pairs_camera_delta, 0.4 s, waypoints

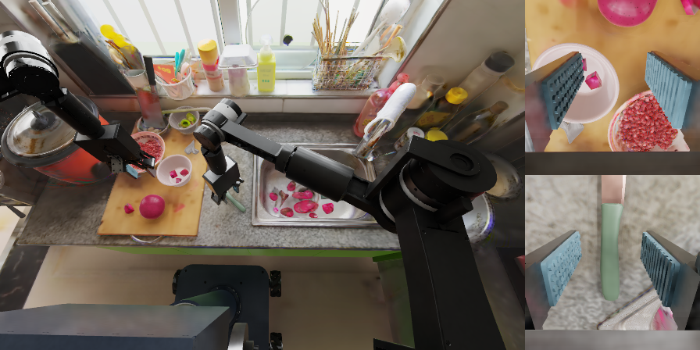R -114 72 760, 1 43 90, 69 -66 31, 48. L -365 -5 656, 1 43 90, -100 8 -3, 48. Base. Camera 920, -1 -43 -90

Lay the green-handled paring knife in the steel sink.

R: position x=+1 y=+9 z=+17 rotation rx=+0.0 ry=+0.1 rz=+0.3 grip=-1 | L: position x=+0 y=+0 z=+0 rotation rx=+0.0 ry=+0.0 rz=+0.1 grip=+3
